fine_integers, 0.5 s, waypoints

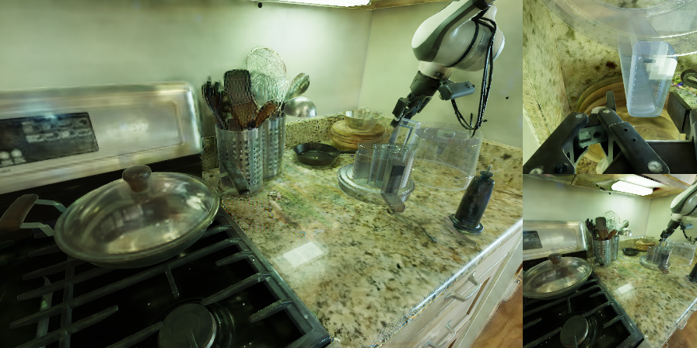R 715 -292 128, 36 2 -93, -5 100 0, 53. Camera 199 506 366, 78 -42 -45, -48 -88 -1
71504,-29223,12810,-641,27723,107,5350

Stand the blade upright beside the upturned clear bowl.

69612,-28869,16183,-645,27843,161,5519
